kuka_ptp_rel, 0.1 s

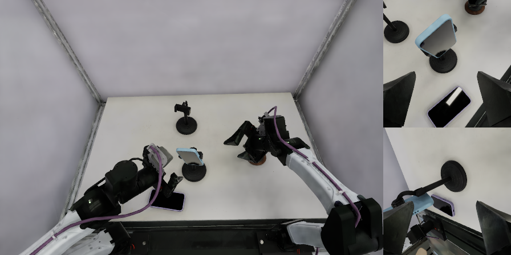R joints 12 79 58 -28 -26 50, 314 -136 181, 49 56 -67, -25 -65 -72, 91. L joints -49 43 47 -23 0 4, 196 99 272, 64 -69 -35, -75 -66 -6, 90. Camera -81 20 904, 57 2 -82, -1 -100 -2

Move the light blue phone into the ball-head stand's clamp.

R: PTP_REL {A1 -0.13, A2 1.15, A3 -0.93, A4 3.49, A5 -4.08, A6 0.73}
R: GRIP(91.4)
L: PTP_REL {A1 -5.64, A2 1.29, A3 -1.93, A4 3.32, A5 -9.32, A6 -2.92}
L: GRIP(91.4)
